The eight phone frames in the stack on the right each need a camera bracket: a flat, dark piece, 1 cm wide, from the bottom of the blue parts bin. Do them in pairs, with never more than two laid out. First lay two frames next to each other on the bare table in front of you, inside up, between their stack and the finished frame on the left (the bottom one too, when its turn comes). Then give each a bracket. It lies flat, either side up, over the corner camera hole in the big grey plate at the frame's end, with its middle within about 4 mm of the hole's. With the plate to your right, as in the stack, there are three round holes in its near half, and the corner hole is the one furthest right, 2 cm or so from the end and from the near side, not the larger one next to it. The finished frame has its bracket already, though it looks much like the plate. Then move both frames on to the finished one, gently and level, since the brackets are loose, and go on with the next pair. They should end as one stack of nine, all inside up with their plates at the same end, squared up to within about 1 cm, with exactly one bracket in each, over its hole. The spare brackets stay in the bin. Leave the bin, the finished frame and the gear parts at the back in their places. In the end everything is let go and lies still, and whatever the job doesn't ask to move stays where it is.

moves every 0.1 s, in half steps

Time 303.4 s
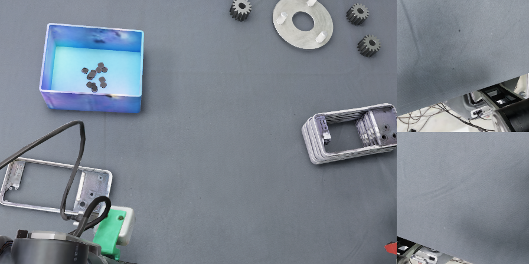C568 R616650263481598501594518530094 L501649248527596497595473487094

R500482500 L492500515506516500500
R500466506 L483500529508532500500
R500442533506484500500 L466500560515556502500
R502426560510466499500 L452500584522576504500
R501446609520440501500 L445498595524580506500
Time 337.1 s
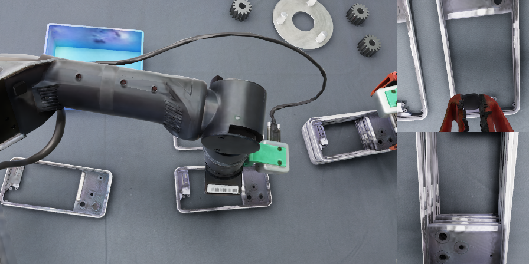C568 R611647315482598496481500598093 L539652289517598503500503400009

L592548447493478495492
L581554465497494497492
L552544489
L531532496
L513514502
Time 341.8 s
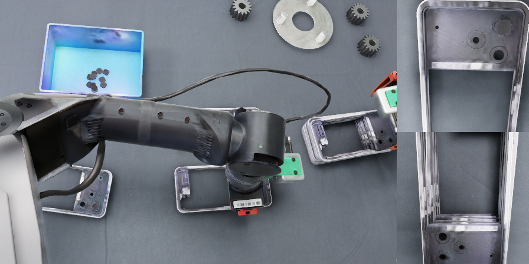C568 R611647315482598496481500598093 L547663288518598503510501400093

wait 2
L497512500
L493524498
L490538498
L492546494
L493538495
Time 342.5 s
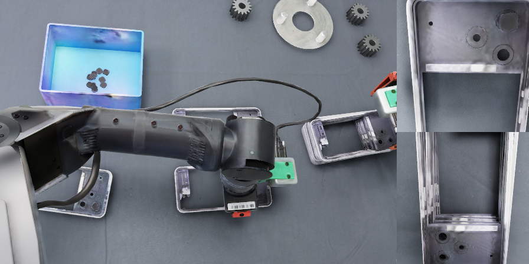C568 R611647315482598496481500598093 L546669288519598503508501400093

L496528496
L499516499
L499510499
L499506499
L499506499
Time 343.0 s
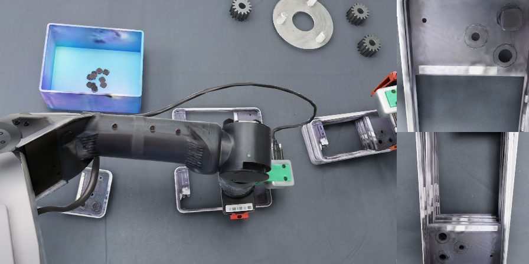C568 R611647315482598496481500598093 L546670288519598503509501400093

L499506499499498501475
L499506499499498501475
L500504500499500501485
L500504500499500501489
L500504500500500500489
L499504501500500500489
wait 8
L499492499
L499482499
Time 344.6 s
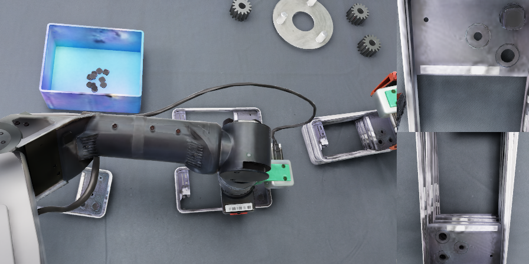C568 R611647315482598496481500598093 L546671288519598503509501400081

L492462500
L486444502
L457452503503506500490
L432470502503508500490
L404488498501508501490
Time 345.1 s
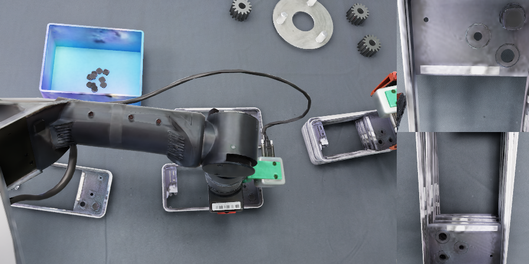C568 R611647315482598496481500598093 L540664287519598501506500400080

L393494497501508501490
L387496497501508501490
L386496495500508500490
L387494494500508500490
L387494494501506501490
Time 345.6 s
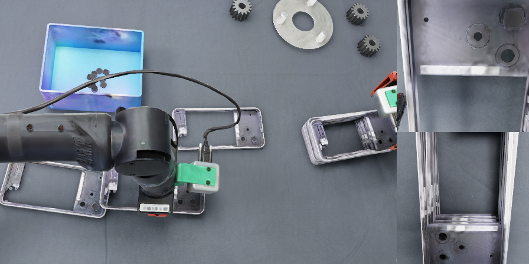C568 R611647315482598496481500598093 L515664285519598499496500400080

L393494494501506501490
L398494494501506501490
L415494495501504501490
L432492496500504500490
L458492498
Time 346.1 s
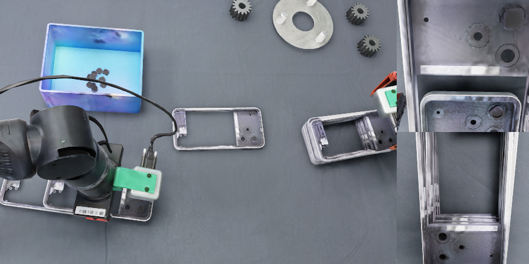C568 R611647315482598496481500598093 L493664283518598497488499401080

L472492501
L489492502
L496492504
L501492504
L501494504
L501494504
L501494504
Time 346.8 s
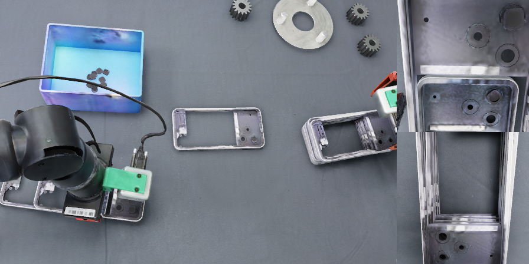C568 R611647315482598496481500598093 L490664283518598497489499401080

L501494504
hold
hold
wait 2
L492500500
L482502500
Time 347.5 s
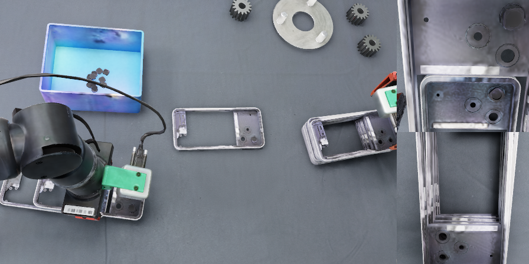C568 R611647315482598496481500598093 L490663283519598497488500401080

L457506503
L439508507501500501490
L432512508
L436512506
L459522502
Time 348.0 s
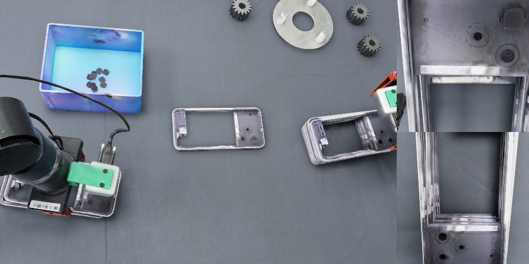C568 R611647315482598496481500598093 L478665285518598499487501401080

L477528499
L493528495
L499522496
L503512497
L503508497
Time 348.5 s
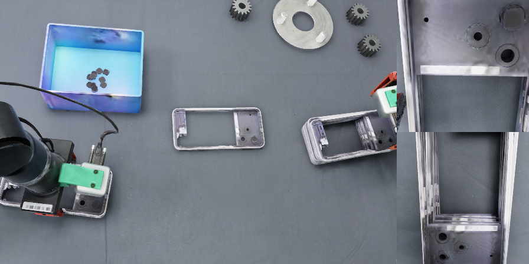C568 R611647315482598496481500598093 L475669285518598498488500401080

L501506499499500499515
L502506496499500499515
L502504496499500501511
L502504496
L503504497
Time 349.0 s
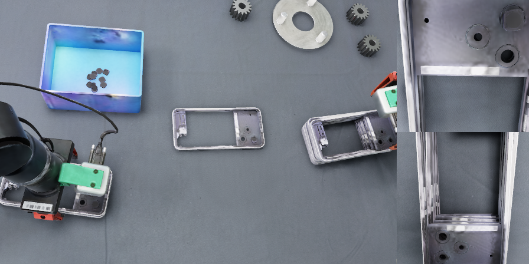C568 R611647315482598496481500598093 L475669285519598499488501401094

L503502497
hold
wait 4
L500484500
L500468500
L508450506
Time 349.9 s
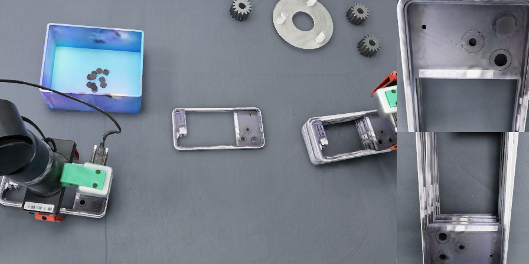C568 R611647315482598496481500598093 L476666284518598497488499401094

L516438512
L551456530503496500500
L584480546503494500500
L622494555503496497500
L637496560503496497500
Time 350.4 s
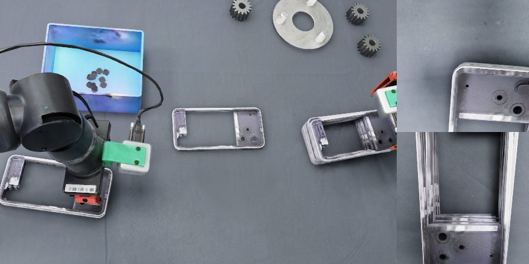C568 R611647315482598496481500598093 L489660290518598498495499400094

L637496563503496497500
L637494563503496497500
L635494561501496499500
L635494561503496500500
L636496558503494500500
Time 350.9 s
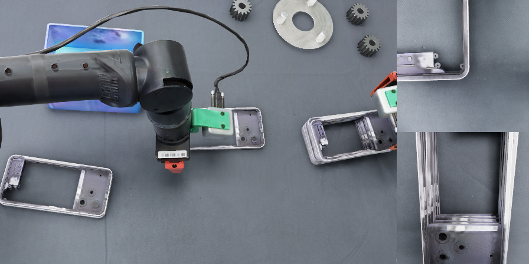C568 R611647315482598496481500598093 L523660305518598500503499400094

L634496557501494499500
L615502550501496499500
L598506544501496499500
L564512526
L537516515
